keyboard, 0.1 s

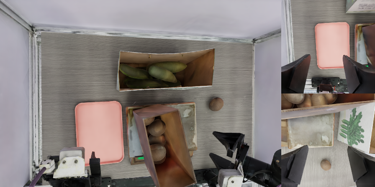R 321 493 -174, -63 75 19, -8 -31 95, 78. L -85 472 -170, 0 75 66, 100 0 0, 65. Camera 852, 17 99 -1, 99 -17 0

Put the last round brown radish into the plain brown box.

R> d6 f6 w4 l1
